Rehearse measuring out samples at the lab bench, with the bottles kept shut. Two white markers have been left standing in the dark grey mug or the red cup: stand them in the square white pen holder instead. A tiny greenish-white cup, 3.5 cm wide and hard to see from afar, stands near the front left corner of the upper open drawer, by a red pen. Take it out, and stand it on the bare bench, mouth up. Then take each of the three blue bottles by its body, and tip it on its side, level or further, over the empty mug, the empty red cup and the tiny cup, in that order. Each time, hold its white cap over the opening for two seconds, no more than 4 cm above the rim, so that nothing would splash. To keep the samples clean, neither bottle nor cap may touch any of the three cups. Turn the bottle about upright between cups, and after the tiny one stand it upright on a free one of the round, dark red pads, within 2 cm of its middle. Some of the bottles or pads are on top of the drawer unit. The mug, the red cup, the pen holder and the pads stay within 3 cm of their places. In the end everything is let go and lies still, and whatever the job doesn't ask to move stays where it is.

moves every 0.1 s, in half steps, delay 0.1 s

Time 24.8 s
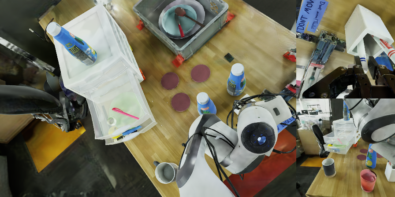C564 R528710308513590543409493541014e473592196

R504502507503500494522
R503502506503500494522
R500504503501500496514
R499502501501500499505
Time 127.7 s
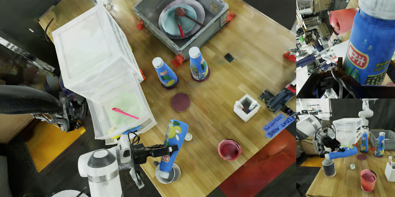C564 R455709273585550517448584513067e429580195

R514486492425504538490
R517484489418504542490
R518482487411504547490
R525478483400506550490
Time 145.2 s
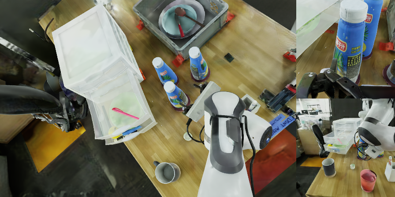C564 R470703322433546558564497577083e484601196

R487478456492494503500
R482492465493494504500
R483496469493496504500
R486496472493496504500
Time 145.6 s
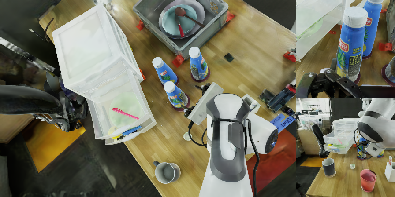C564 R470702320433547557563497577083e483597193

R489494475494496503500
R492492477496496504500
R497492483
R500494489
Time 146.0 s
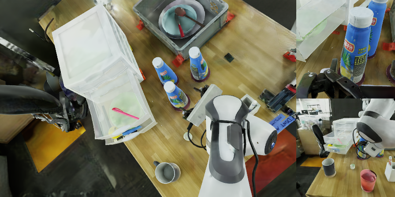C564 R468701318431547555562500578083e483597193

R499498496
hold
R496500504
R497500506
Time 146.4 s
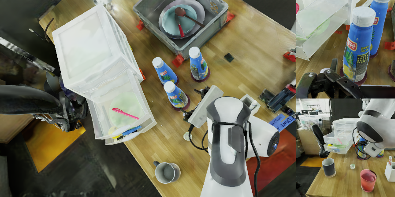C564 R468701316431547554562501578083e483596192

R500500506
R500500506
R501502504
R503502506
R504502504
R503504503
R501504504
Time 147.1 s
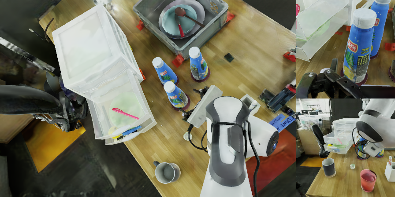C564 R468700317431547554562500579083e483596192

R501504504
R501504504
R501504504
R501504504
R501502504
R501502504
R501500504
R501500504
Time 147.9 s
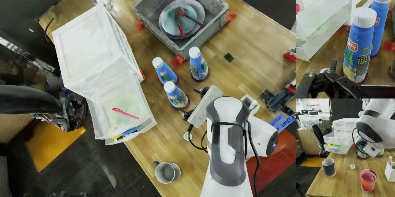C564 R468701317431547554562501578083e483596192

hold
hold
hold
hold
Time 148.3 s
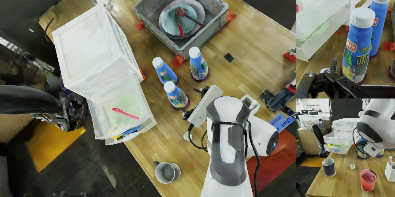C564 R468701317431547555562500578083e483596192

done
